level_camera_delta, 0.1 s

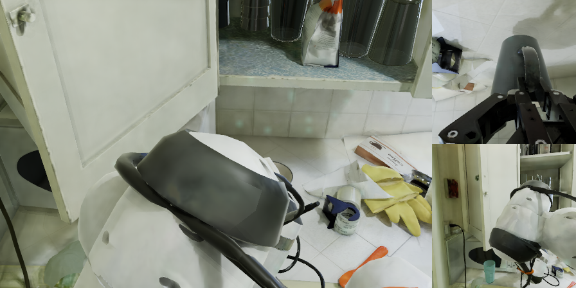R 96 676 691, 34 65 68, -89 -1 45, 17. Camera 802, 0 61 79, 100 0 0

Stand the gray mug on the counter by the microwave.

R518521504502505497484
